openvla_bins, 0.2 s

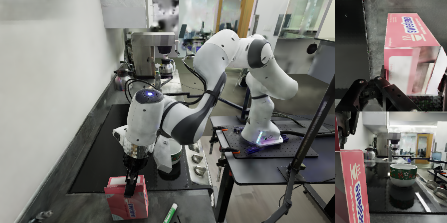R -129 251 600, -24 85 47, 5 50 -87, 66. Camera 670, 0 -87 -50

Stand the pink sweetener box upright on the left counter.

128 132 130 129 128 128 79
